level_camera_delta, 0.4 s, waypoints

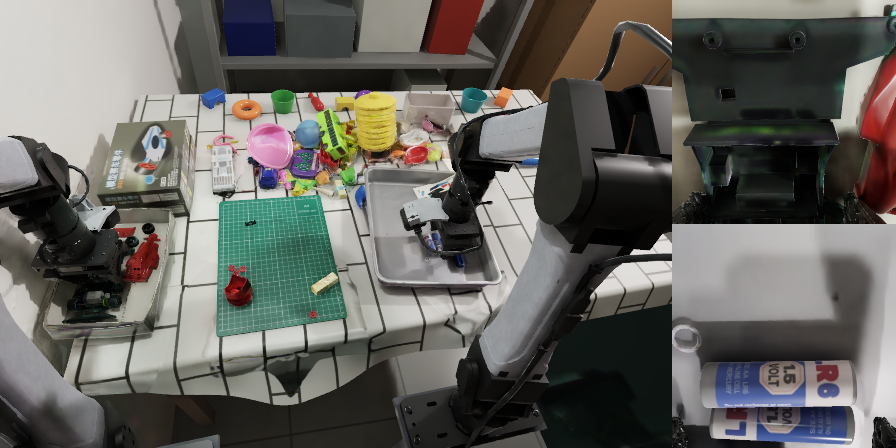R 256 557 430, 0 100 0, -12 0 99, 71. L -363 555 315, 0 100 -1, 99 0 13, 51. Camera 578, 6 77 64, 100 -7 0

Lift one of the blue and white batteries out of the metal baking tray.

R499504503501499500499 L499498501501500501499
